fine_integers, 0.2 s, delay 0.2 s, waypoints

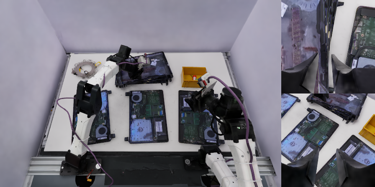R 215 -218 291, 77 53 -35, 56 -83 -1, 36. L 499 -8 93, 19 -71 -68, -98 -17 -9, 28. Camera -165 -11 950, 53 0 -85, -4 -100 -3
21501,-21797,29107,-22372,-6785,-15443,3581,49883,-777,9316,18975,-16662,9209,2838

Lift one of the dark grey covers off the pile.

21501,-21798,29108,-22353,-6800,-15459,3604,49876,-977,5516,19028,-16217,8516,2797
